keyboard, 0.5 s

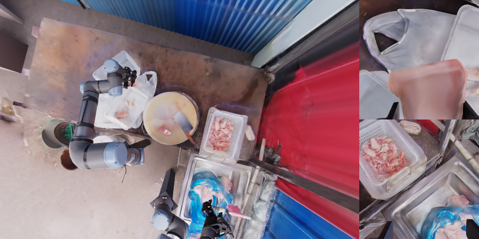R 195 909 -447, 35 89 29, 63 1 -78, 87. L -373 1157 329, 1 100 1, -20 1 -98, 75. Camera 1364, -1 100 4, 100 1 0

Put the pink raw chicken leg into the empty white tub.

L> a61 f88 w62 x40
